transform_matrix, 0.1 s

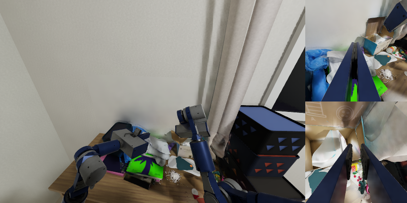R 586 -277 163, 39 -52 -76, -36 -84 40, 14. L 542 25 222, 70 -59 -39, -64 -77 0, 0. Base. Camera 106 0 621, 91 0 -41, 0 -100 1
right matrix: 0.847 -0.359 0.392 0.586 -0.116 -0.845 -0.522 -0.277 0.518 0.397 -0.758 0.163; gripper: 0.014
left matrix: 0.298 -0.644 0.705 0.542 -0.250 -0.765 -0.593 0.025 0.921 0.001 -0.389 0.222; gripper: 0.000
base: 0.000 0.000 0.000

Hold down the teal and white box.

right matrix: 0.826 -0.421 0.375 0.590 -0.204 -0.843 -0.498 -0.274 0.526 0.335 -0.782 0.159; gripper: 0.013
left matrix: 0.291 -0.644 0.708 0.542 -0.241 -0.765 -0.597 0.020 0.926 0.003 -0.377 0.220
